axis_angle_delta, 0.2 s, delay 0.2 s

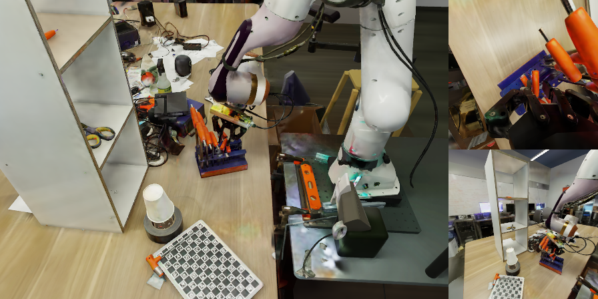R 434 -140 145, 22 15 -96, 94 -29 17, 26. Camera 356 726 943, 7 -71 -70, -100 -9 0

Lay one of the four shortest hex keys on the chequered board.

position: 0.1 -0.1 -0.6; rotation: 0.34 0.94 -0.04 0.4; gripper: 0.0
